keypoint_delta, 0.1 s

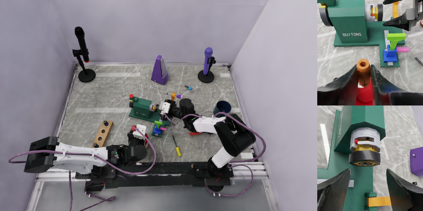R 43 868 490, -85 32 42, 23 -50 84, 64. L -62 824 329, 23 24 94, 97 4 -25, 22. Camera 978, 3 86 51, 100 -3 0

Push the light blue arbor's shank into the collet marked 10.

R533494488499495501497502495 L500500500479499505521501494
